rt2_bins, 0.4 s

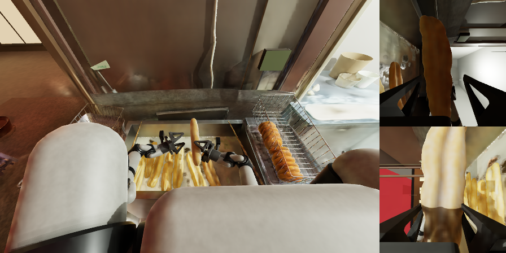R 474 33 241, 53 85 -1, -1 0 -100, 71. L 521 108 248, 49 -87 1, 0 1 100, 88. Base. Camera 63 63 841, 68 0 -73, -1 -100 -2

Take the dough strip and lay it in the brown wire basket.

0 128 128 128 128 128 128 64 126 106 118 131 146 129 1 128 128 128
